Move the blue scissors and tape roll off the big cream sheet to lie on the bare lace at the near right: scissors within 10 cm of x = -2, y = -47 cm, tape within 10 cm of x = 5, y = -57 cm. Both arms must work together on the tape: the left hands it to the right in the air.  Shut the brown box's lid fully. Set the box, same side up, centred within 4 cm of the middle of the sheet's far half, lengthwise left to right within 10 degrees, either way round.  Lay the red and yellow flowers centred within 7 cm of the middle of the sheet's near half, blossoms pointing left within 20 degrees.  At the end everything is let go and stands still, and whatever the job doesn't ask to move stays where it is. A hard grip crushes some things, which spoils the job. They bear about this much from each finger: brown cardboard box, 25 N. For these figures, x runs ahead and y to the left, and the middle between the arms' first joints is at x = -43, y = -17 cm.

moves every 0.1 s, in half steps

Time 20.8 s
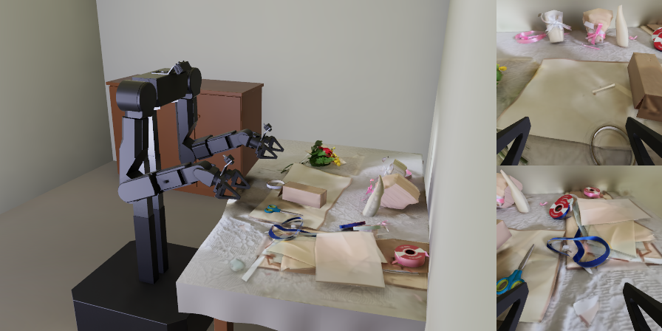C520 R500670632587536467465500406099e386680661 L539669741587536467465502407099e434681792

L499508498503502509460
R499504503 L497516492511506519460
R498504501 L501518487515510529460
L508518486519514534475
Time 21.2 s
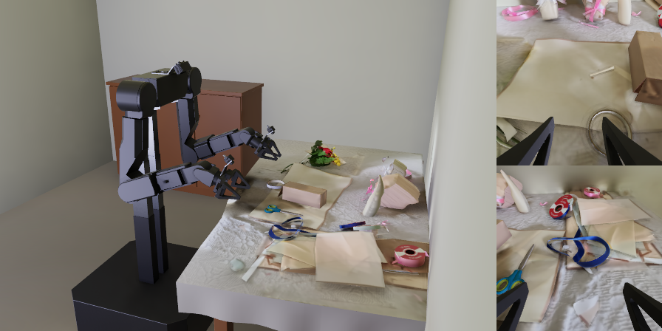C520 R500670632587536467465500406099e386680661 L538674740578554468461501408046e439680791

L509524488522514537491
L507534489523514539500
L505536485521514539500
L506536487523514540500
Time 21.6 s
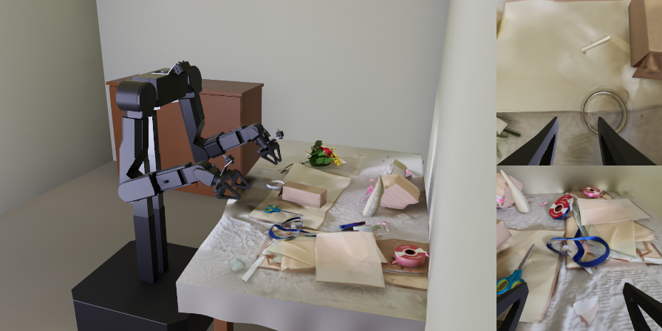C520 R500670632587536467465500406099e386680661 L537680737555578471452500412040e452678791

L507532489519512535500
L508528493517510530500
L504526499515508522500e549478518
L506520500510506516500e552470543
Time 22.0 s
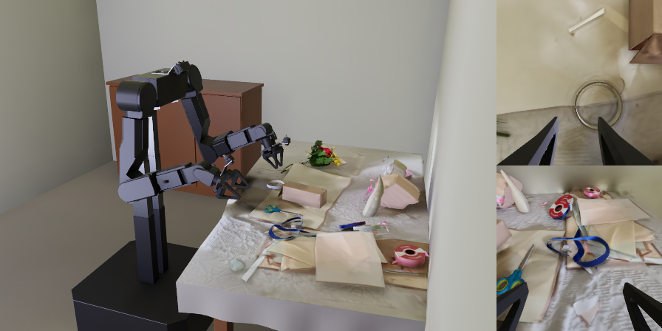C520 R500670632587536467465500406099e386680661 L538683734537589474447497415040e462676790

L505514509511504507500
L505508509509502501500
L499508503
L499506503
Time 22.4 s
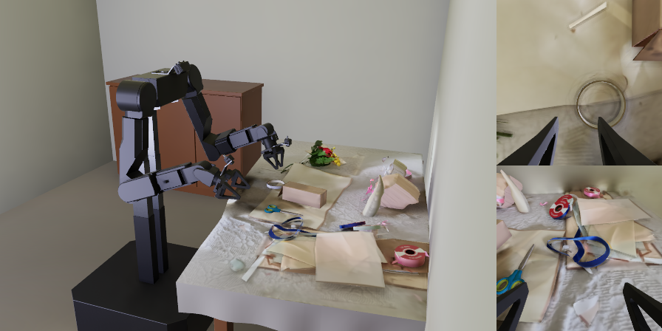C520 R500670632587536467465500406099e386680661 L538684735535590475446498416040e465673794

L501506504
L501506504
L502506506
L502502506
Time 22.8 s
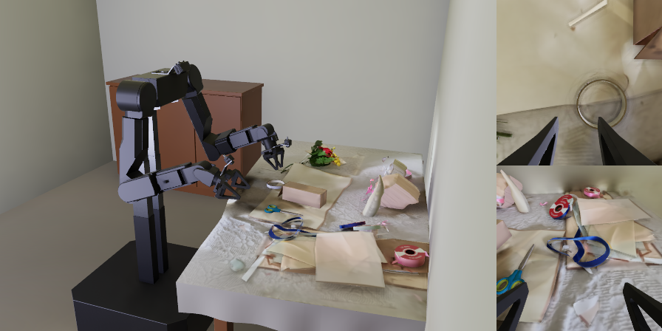C520 R500670632587536467465500406099e386680661 L538685735535591476446499416040e465673794

hold
hold
hold
L504514499
L506528498
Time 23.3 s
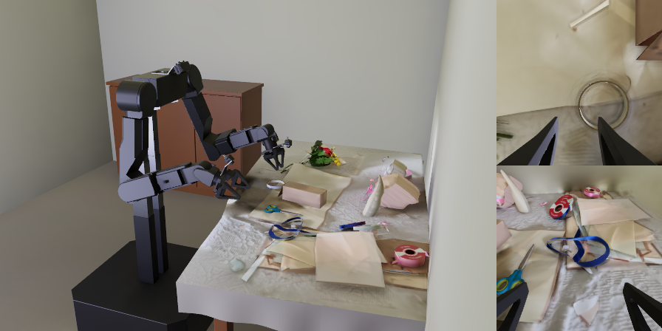C520 R500670632587536467465500406099e386680661 L539686735536590476446499416040e466673794

L507548495
L506560493e501496515
L502560493e504494516
L497552499
